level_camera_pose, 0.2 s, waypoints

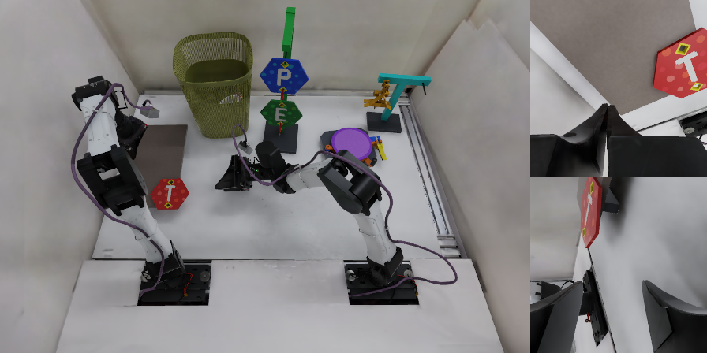R -135 868 464, -96 29 7, 29 90 33, 62. L -407 778 527, 11 99 13, 87 -3 -50, 0. Camera 943, 0 87 50, 100 0 0
R466717366404529507529590533062 L398694382511599513587497450000

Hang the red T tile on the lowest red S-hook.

R456718363404527502527596509062
